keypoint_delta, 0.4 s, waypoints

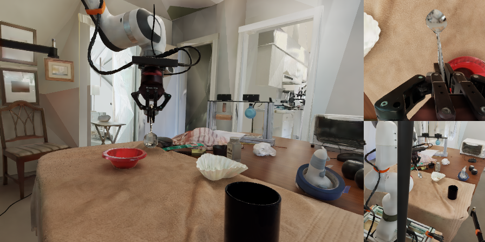R -98 56 621, 4 97 -23, -99 0 -15, 13. Camera 239, 0 9 100, 100 -4 0

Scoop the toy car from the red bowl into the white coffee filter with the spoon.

R433501529497502513525501505
